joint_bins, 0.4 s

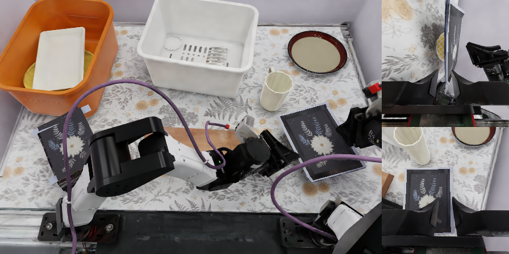R joints -39 60 32 -23 -43 -39, 254 -381 119, 79 24 -56, 29 -96 0, 32. L joints -73 124 64 37 -15 -90, 183 -237 72, 52 -77 -37, 12 -37 92, 35. Camera -118 8 775, 48 2 -88, 3 -100 -1

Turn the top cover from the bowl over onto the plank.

130 130 120 134 131 131 90 128 128 128 128 128 128 100
